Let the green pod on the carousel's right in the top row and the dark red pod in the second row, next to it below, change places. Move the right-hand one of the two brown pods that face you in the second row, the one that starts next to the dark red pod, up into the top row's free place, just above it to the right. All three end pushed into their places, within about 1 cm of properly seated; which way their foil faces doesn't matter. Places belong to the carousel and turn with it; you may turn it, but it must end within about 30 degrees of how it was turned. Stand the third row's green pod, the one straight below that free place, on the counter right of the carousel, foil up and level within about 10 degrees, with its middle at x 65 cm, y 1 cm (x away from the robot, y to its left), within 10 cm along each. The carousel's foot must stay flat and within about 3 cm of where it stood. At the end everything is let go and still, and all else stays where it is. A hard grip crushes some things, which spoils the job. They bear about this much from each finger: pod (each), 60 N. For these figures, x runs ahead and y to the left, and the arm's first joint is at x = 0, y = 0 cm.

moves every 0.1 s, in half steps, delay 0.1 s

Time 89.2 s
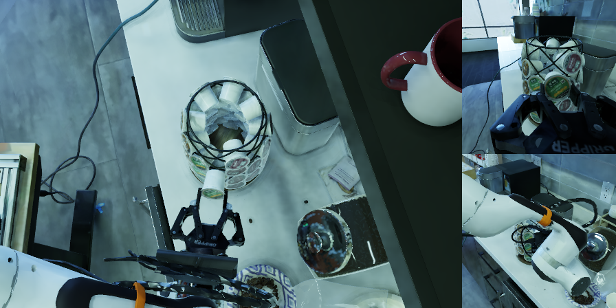C574 R488734298509522597599503490048e389651260

R501500506498510496490
R502502505498510496490
R502502505498510496490
R501500506498508496490
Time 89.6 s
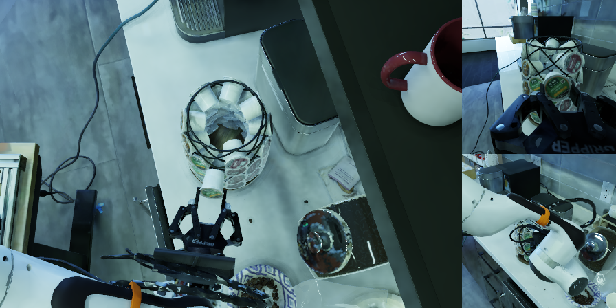C574 R489735298512522597599503487048e387650260

R498498505498504496490
hold
hold
hold
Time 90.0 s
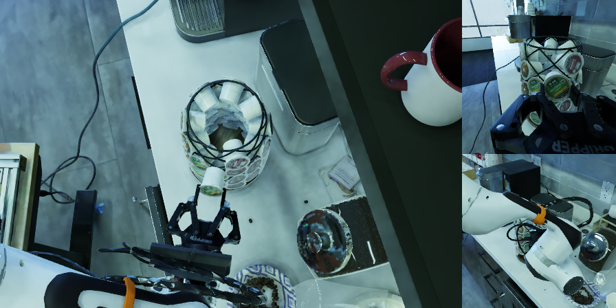C574 R488734299514523596599502485048e386648261

R501504497
R503504497
R503502497
R503502497
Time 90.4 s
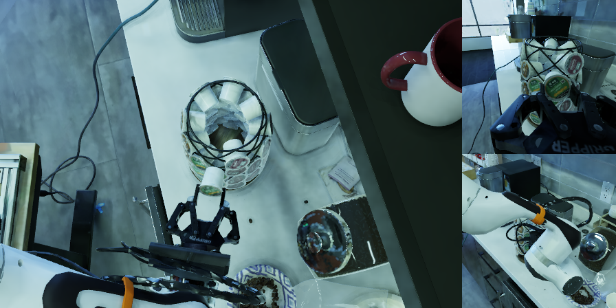C574 R488734299514523596599501485048e386648261

R503504501
R504504505502500499490
R504506509
R505508515
R505510522
R505512526
R507514530
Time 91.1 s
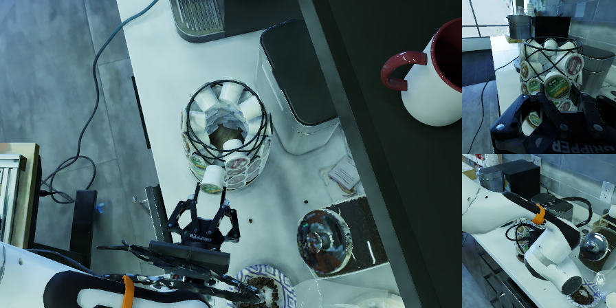C574 R488734301514522596599501485048e386648262

R509514533
R511514534
R513514534500496500490
R519514527500488500490
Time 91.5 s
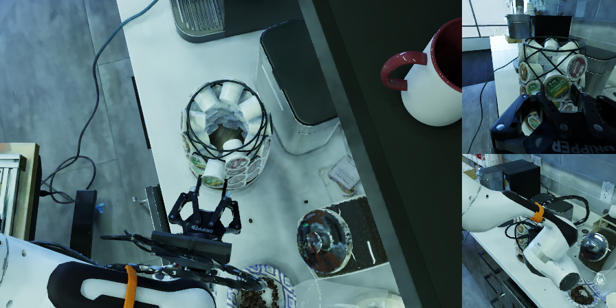C574 R489735305514522596599501485048e387649263

R525512522500480500490
R533512516500472500490
R536510512501464502490
R535510510502460504490
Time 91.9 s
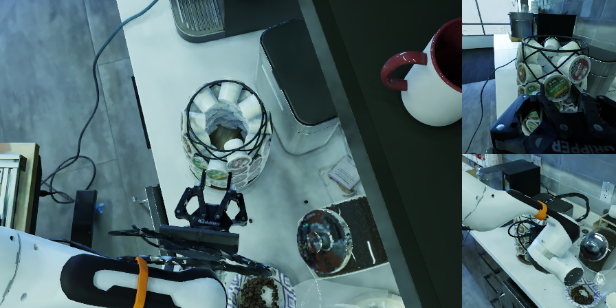C574 R492736308507523597600499493048e391652263

R533508509502460505490
R527506507501466508490
R525506506501468508490
R521504503500470509490
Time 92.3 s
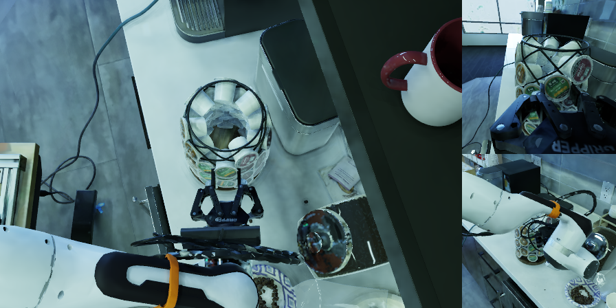C574 R496737309494522597600497507048e399660262

R520504504500470509490
R518504505500472509490
R515504509500476509490
R510504507500482509490
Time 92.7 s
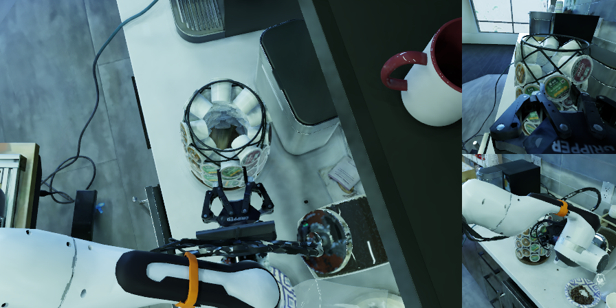C574 R498737310484523596598497517048e405666261

R505504506500486509490
R502504505500490509490
R501504506500492509490
R500504504500492509490
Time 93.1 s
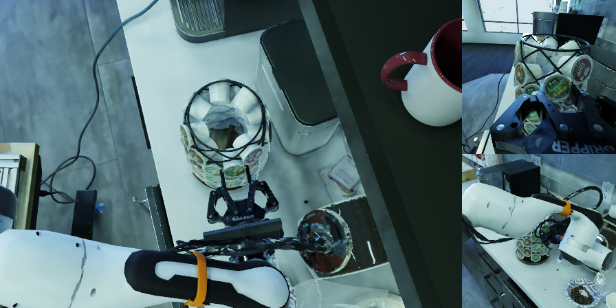C574 R499737310481523596598497520048e407669261

R500504504500492509490
R500504504501492508490
R500504504501494506490
R499504503
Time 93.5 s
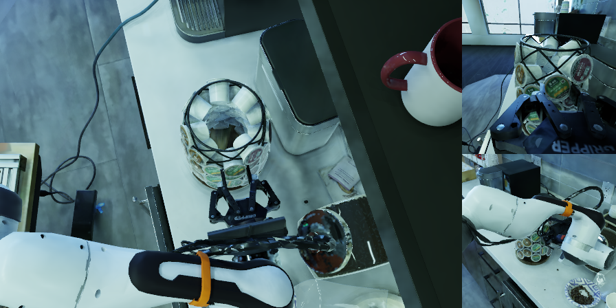C574 R499737310478522595597501523048e408671260

R499504503
hold
hold
hold
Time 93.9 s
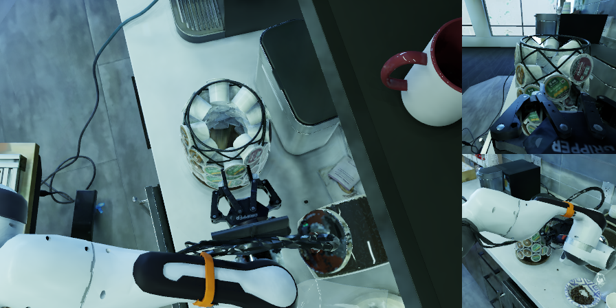C574 R499738310476521595597502524048e409672260

hold
R498502501499502498526
R498502501499502498526
R498502501499502498525
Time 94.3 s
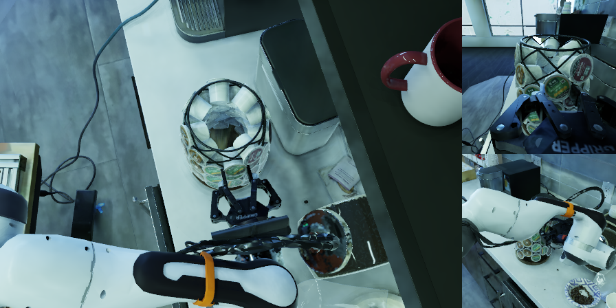C574 R499738311476521595597502524057e409672260

R498502496499502498516
R499500494499502498506
R500500491
R500498491
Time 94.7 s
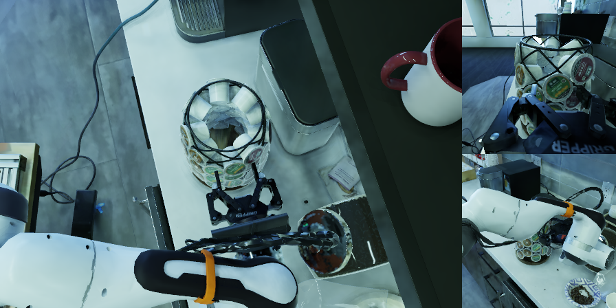C574 R499738311476521595597502524073e409672260

R499498494
R499496494
R498496496
R497496499
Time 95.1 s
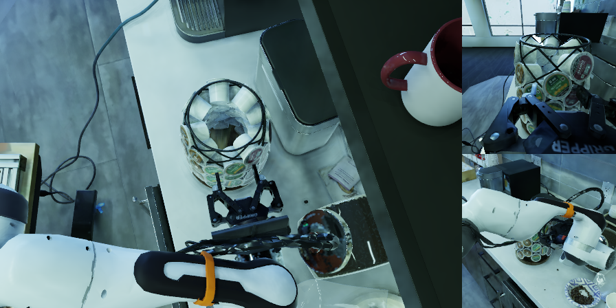C574 R499738310477522595597502523073e409672260

R496496502
R500494489
R503492477
R494490463500514500500
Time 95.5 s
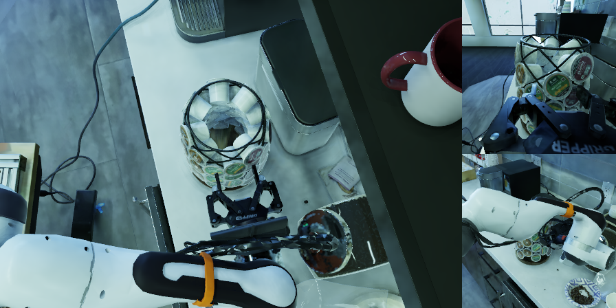C574 R499738310477522595597501523073e408671259

R484488455502526499500
R467488462502540499500
R454484475504548500500
R441484492504554500500
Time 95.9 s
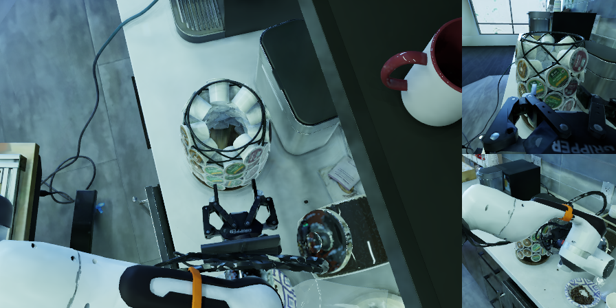C574 R498738302491523597600501509073e402664259

R434486504504556500500
R431488514504556500500
R431488518504556500500
R434490523504556500500
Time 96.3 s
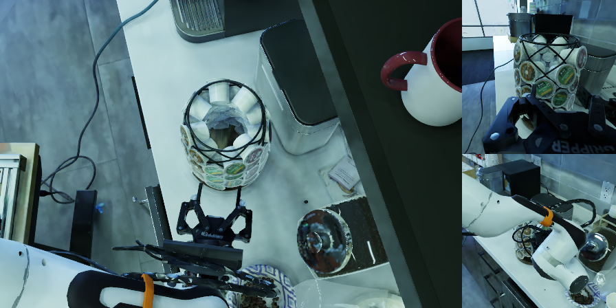C574 R490738302518521596598500482073e387650261

R437490526504558498500
R443490530502556499500
R448488535502556499500
R456488538502552499500
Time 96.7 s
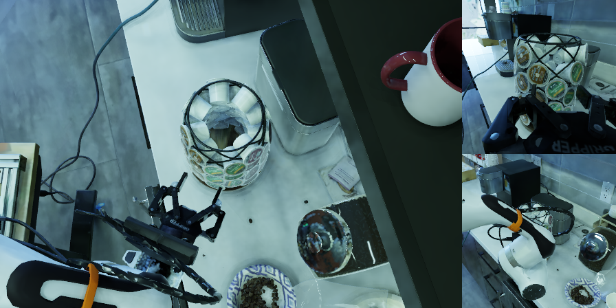C574 R483739306544520588589500455073e371641266

R463486539502550499500
R478488539502540499500
R492486535504532498500
R504484524504522498500
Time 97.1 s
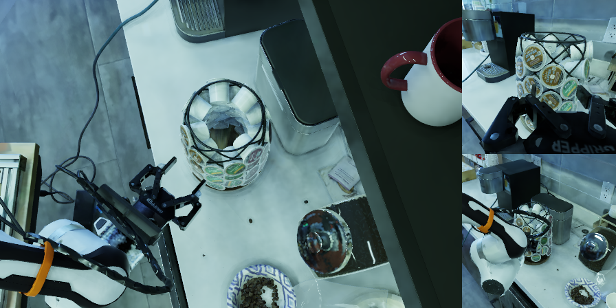C574 R477739312562520576577500437073e360636270

R517486519503514497500
R526486514503508497500
R531488515
R534488517
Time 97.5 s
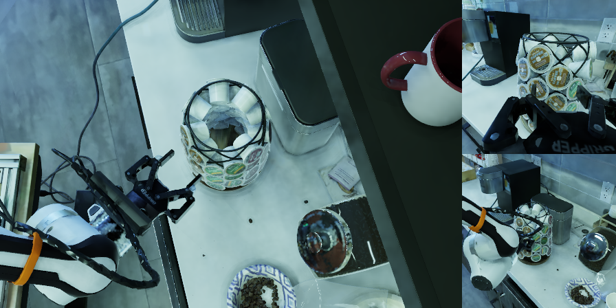C574 R476739314565520573575500433073e357636271

R536490521
R537492518
R539492518
R541494517
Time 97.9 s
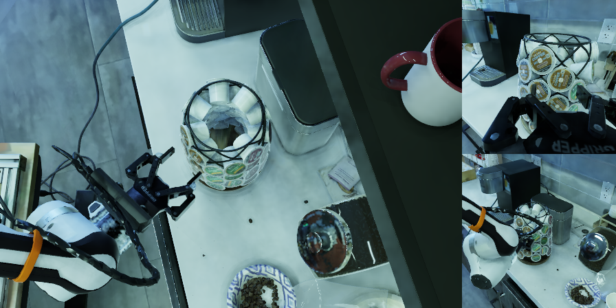C574 R476739315566519573574500433073e357636271

R540494515
R539496513
R538496511
R538494511
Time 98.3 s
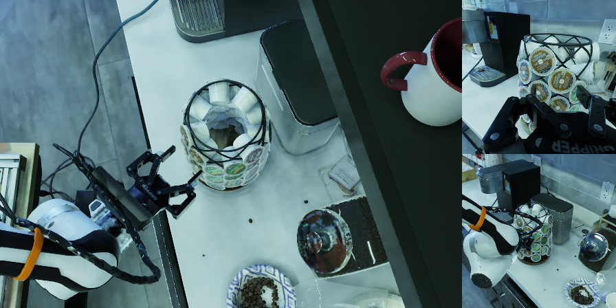C574 R477739316566519573574499433073e357636272

R538494511
R536494512
R531498510
R521500508
R512502501
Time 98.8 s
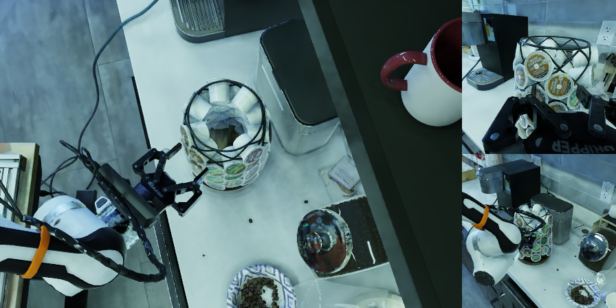C574 R481738317566518572574500432073e360636272

R504500498
hold
R497496497
R497496497
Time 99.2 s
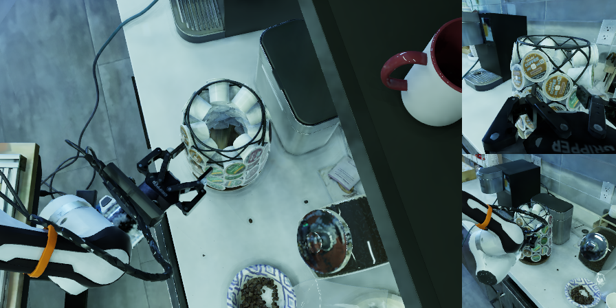C574 R482739317567518572574500432073e361637272

R497496497
R497496497500498500500
R498494495
R498494495
R498494495
R496496495
R496496495
R496496495
R495496498
R496496500
R496496502
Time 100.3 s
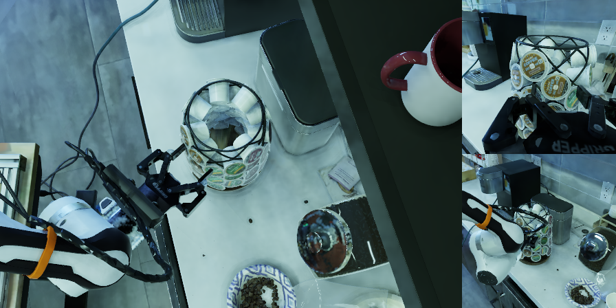C574 R482738317566518573574499433073e361637272

R496498502
hold
hold
hold
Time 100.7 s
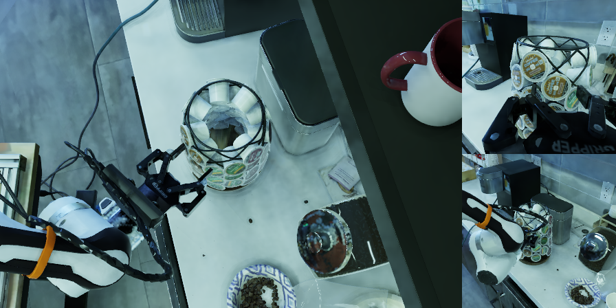C574 R482738317566519573574499433073e361637272

R498500501503498501464
R498500501502498499464
R498498501502498499467
R500500500502500499478
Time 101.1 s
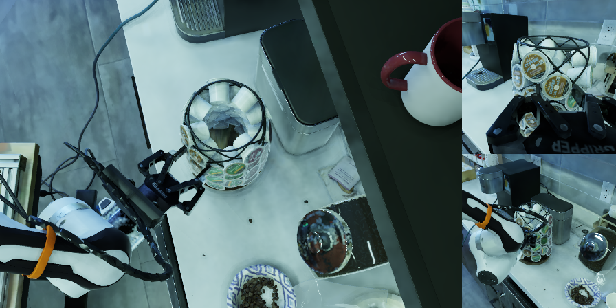C574 R481738317565518573575500434050e361637272

R503504503500500500488
R502504505500500500490
R502504504500500500490
R502504504500500500490
R502504504
R502504504
R502504504
R502504504
R502504504
R502504504
R502504504
R502504504
R502504504
R502504504
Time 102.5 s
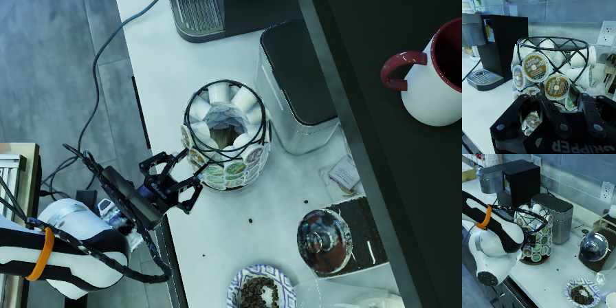C574 R481738316566518573575500433047e360637272

R502504504
R502504504
R497500499496496502490
R490498493495494504490
R482496484494492505490
R472492473492490506490
R461488458494494505490
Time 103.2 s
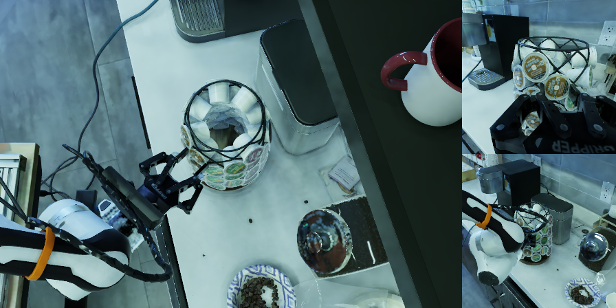C574 R481738316564519575576500435047e360636271

R450484444495496504490
R443482432
R436478428
R446474434499496503490
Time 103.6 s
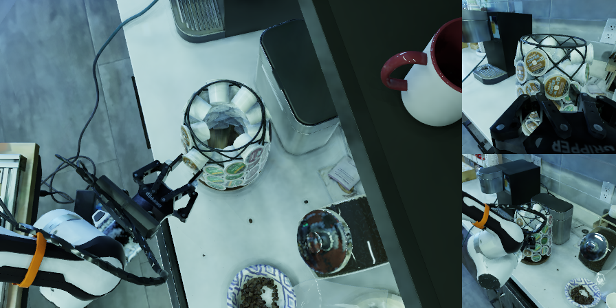C574 R477738310562521576577500437047e357636270

R458470442499492503490
R483460444501480502490
R505452443500470500490
R531448442498460501490
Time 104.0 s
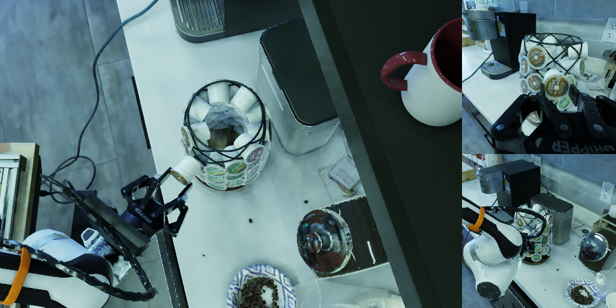C574 R473735304555522581583500444047e355636268

R550454446497458503490
R553470456498464505490
R552484470498468505490
R547490479498472505490
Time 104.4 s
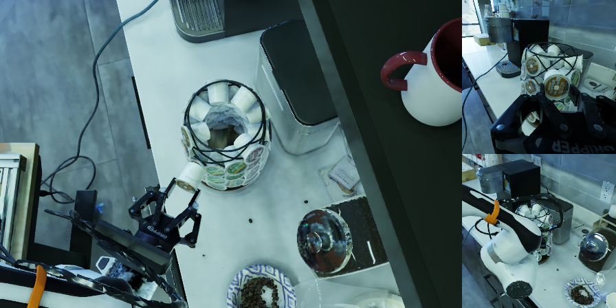C574 R479728299539523589592499460047e363637266

R540490482497474503490
R535486480497478503490
R527486477497482503490
R521486479497486503490
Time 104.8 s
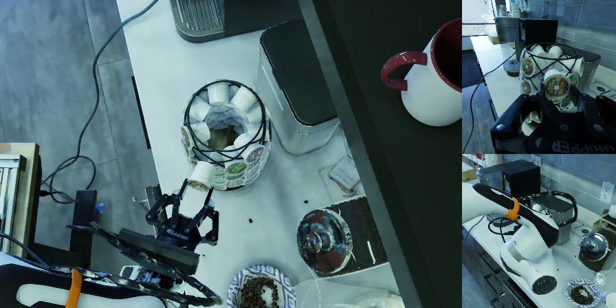C574 R484728300529523593596499471047e372641264

R517486484499488503490
R515486489499490503490
R514488492497490503490
R509488491497492503490
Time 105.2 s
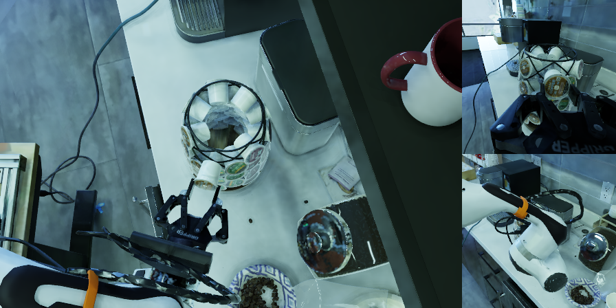C574 R486728300524523594597499475047e376642263

R507488490497494503490
R501488488497496503490
R498488486
R498488486
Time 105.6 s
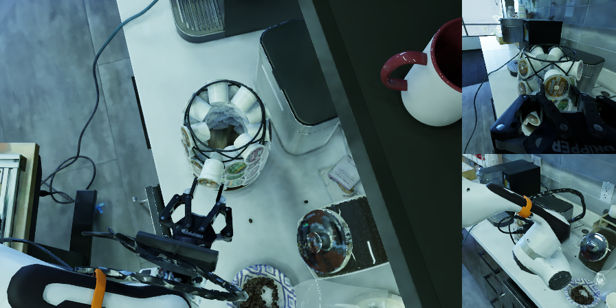C574 R487728301523523595597499476047e377643263

R498488486
R498488486
R498490486
R497494488
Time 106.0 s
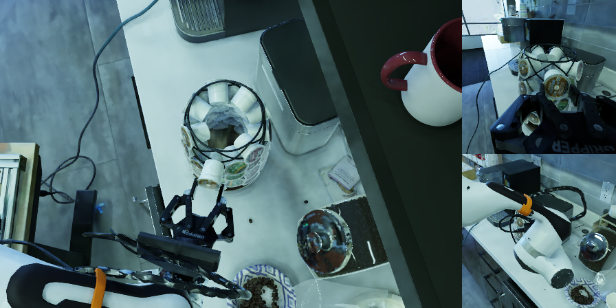C574 R487727300521524595598500478047e377643263

R497496493
R497498499
R496498502
R497498503
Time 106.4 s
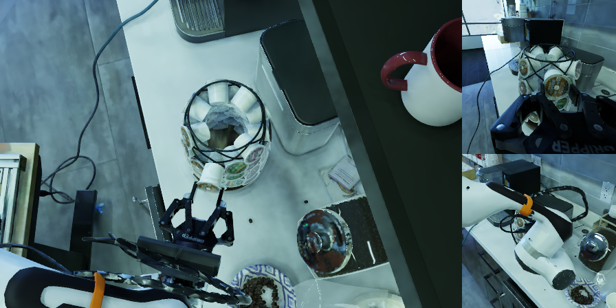C574 R487727298521524595598500478047e377643263

R497498503
R498500505496500502490
R496500506495500502490
R497500508492500501490
R500502509490500502490
R503504512492502501490
R507508515492502501490
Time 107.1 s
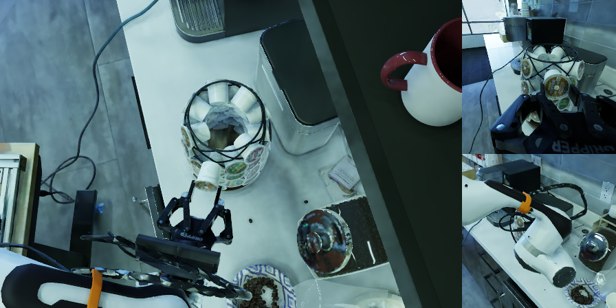C574 R486726299520526594598501479047e376643263

R511510519494504501490
R512514521494504501490
R513514525495504498490
R514514526495504498490
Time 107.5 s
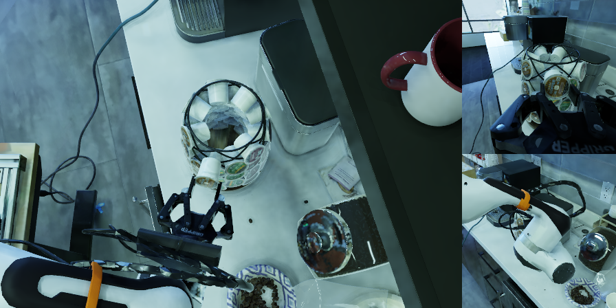C574 R486726302519528594598501480047e376643264

R515514528496504500490
R516514530497506499490
R518514529497506499490
R520514528499508498490
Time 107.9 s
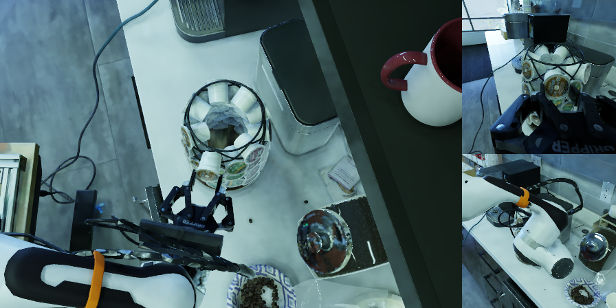C574 R487727305518529594598501481047e376643265

R520512524499508498490
R519514527500508500490
R519516533500506500490
R518516529500506500490
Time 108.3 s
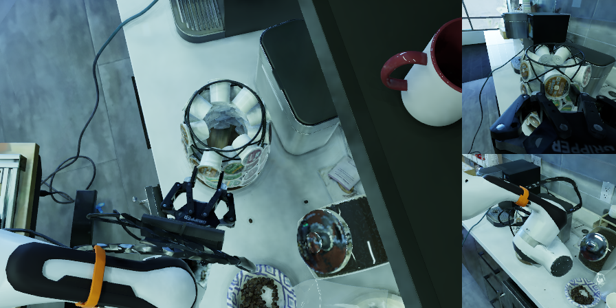C574 R487728307518529594598501481047e377643265

R518514525500506500490
R518512520502508499490
R519510518502508499490
R517508514502508499490
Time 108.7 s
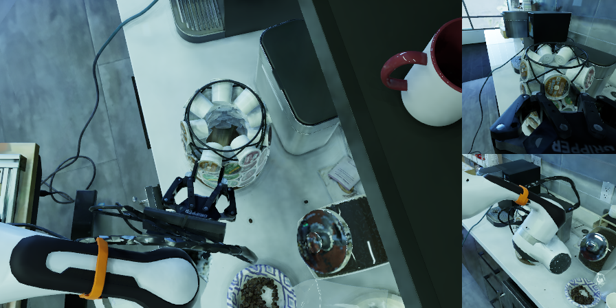C574 R488729309518530594598501481047e377643266

R517508514501506497490
R517508512501506497490
R517508512501506497490
R512506512
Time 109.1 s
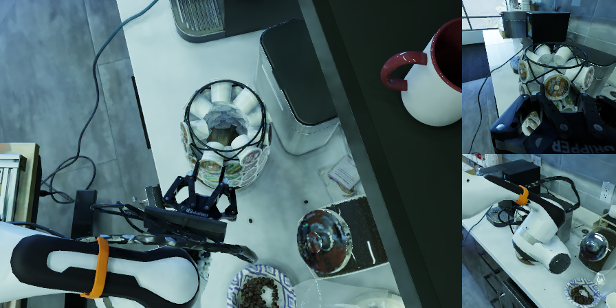C574 R489729310520529594598501479047e377643266

R507506510
R502504504
hold
hold
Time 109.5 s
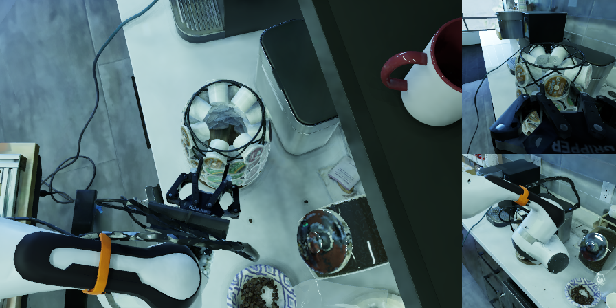C574 R490729311521529593597501478047e377643266

hold
R498502501499500498526
R498502501500500500526
R497502499500500500526
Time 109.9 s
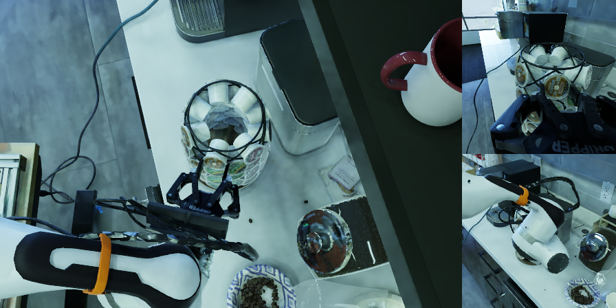C574 R490729312521529593598500478057e378643266

R500502496500500500516
R501500493500502500506
R503500492
R503500492
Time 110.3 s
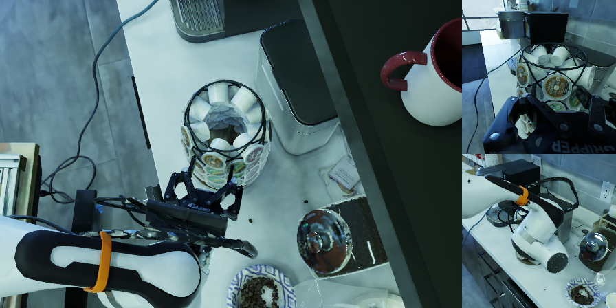C574 R489730312521529594598500478073e378643266

R501500493
R499500494
R500500496
hold
